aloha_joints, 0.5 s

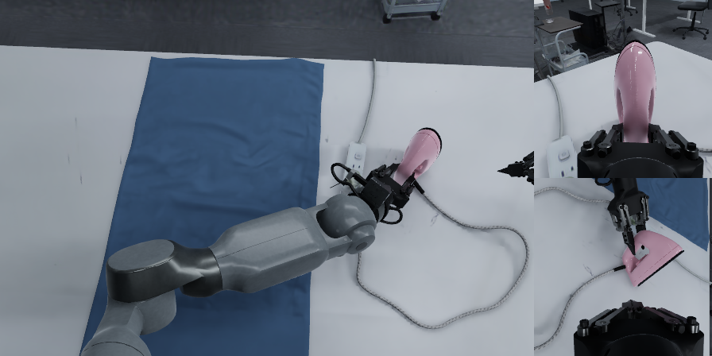R joints 42 23 -104 71 24 32 -42, 554 -380 167, 29 48 -83, 86 26 45, 0. L joints 15 -85 52 -65 -59 17 -26, 590 -222 67, 67 -52 -53, -61 -79 -1, 33. Camera 107 45 1066, 41 3 -91, 6 -100 0
[0.254, -1.481, 0.915, -1.134, -1.035, 0.293, -0.452, 0.37, 0.733, 0.399, -1.810, 1.244, 0.415, 0.559, -0.737, 0.00]

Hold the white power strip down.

[0.227, -1.395, 0.897, -1.356, -1.069, 0.405, -0.529, 0.00, 0.724, 0.423, -1.809, 1.252, 0.398, 0.545, -0.724, 0.00]
